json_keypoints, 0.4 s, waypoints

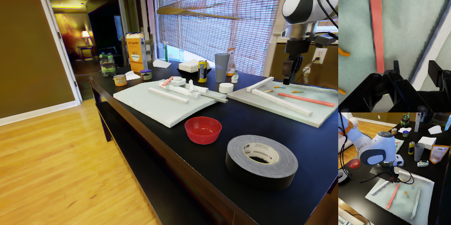R 406 -317 108, -4 1 -100, 0 100 1, 46. Camera 180 503 337, 71 -53 -46, -62 -78 -6
{"arm": {"points": [411.5, -319.0, 227.9, 406.1, -350.5, 107.6, 406.3, -284.1, 108.5]}}

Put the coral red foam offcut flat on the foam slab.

{"arm": {"points": [370.0, -356.7, 228.5, 370.2, -389.3, 108.3, 369.4, -322.9, 108.7]}}
